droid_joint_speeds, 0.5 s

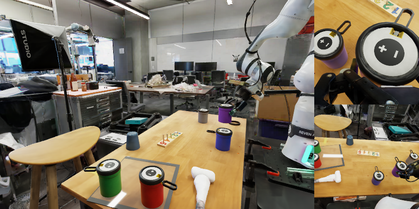R joints -29 -13 -18 -165 68 135 39, 326 -153 162, 56 42 -71, 59 -81 0, 75. Camera 251 832 426, 46 -86 -23, -88 -48 -1

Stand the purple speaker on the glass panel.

[0.22, 0.04, 0.16, 0.04, 0.08, -0.03, 0.00, 0.57]
